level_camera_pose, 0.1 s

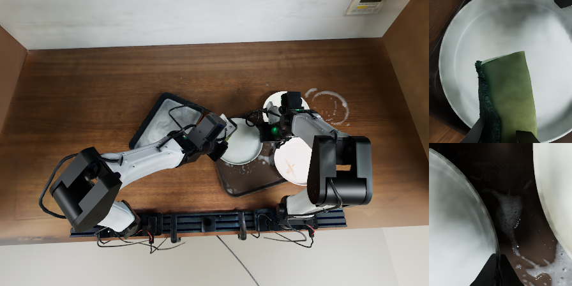R 170 813 342, -34 92 19, 94 32 14, 3. L 15 766 300, 40 83 39, 71 -2 -70, 18. Camera 843, -1 93 36, 100 1 0
R542703335466592519594532514003 L504691325540583539571498430018

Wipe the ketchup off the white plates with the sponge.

R542703335466592519594532514000 L510696331529581551588499452011
